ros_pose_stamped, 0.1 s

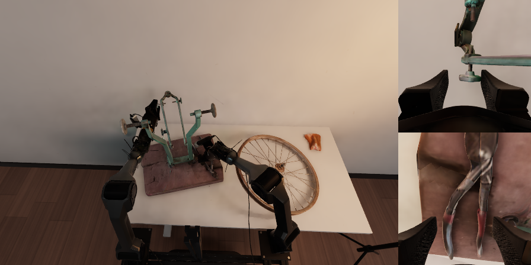R 412 -41 69, 35 14 -93, -39 92 -1, 72. L 594 194 307, 95 -28 12, 11 -4 -99, 44. Camera -93 33 1041, 57 -4 -82, -9 -100 -2
right_pose: {position: {x: 0.4118, y: -0.0412, z: 0.0687}, orientation: {x: -0.198, y: 0.961, z: 0.033, w: 0.188}}
right_gripper: {position: 0.0721}
left_pose: {position: {x: 0.5942, y: 0.1941, z: 0.3067}, orientation: {x: -0.398, y: 0.531, z: -0.600, w: 0.446}}
left_gripper: {position: 0.0443}

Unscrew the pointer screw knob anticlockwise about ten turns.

right_pose: {position: {x: 0.4078, y: -0.0480, z: 0.1105}, orientation: {x: -0.189, y: 0.961, z: 0.051, w: 0.196}}
right_gripper: {position: 0.0738}
left_pose: {position: {x: 0.5875, y: 0.1904, z: 0.3081}, orientation: {x: -0.386, y: 0.517, z: -0.615, w: 0.454}}
left_gripper: {position: 0.0429}
